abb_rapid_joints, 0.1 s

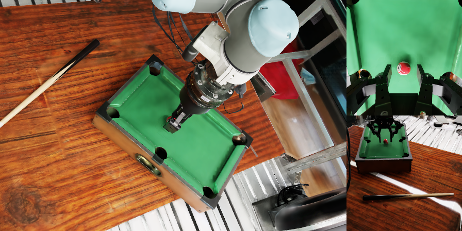R joints -7 -73 89 -106 -90 -219, 605 43 84, 0 0 -100, -56 83 0, 48. Camera 794 -357 762, -25 50 -83, 37 84 39
MoveAbsJ [-6.8,-72.7,88.9,-105.5,-90.2,-218.7], vmax, fine, tool0;
g_MoveTo 48.4;

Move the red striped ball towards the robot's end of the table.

MoveAbsJ [-6.8,-72.4,89.6,-106.4,-90.3,-218.7], vmax, fine, tool0;
g_MoveTo 48.2;
